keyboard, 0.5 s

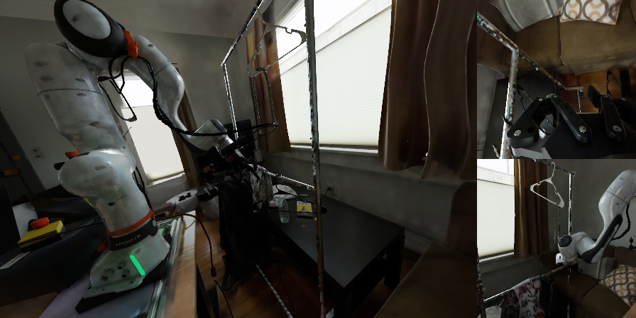R 20 244 556, 47 75 -47, -88 32 -36, 54. Camera 711, -4 23 97, 98 18 0

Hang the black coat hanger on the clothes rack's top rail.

> d27 f47 w65 k19 q34 l7
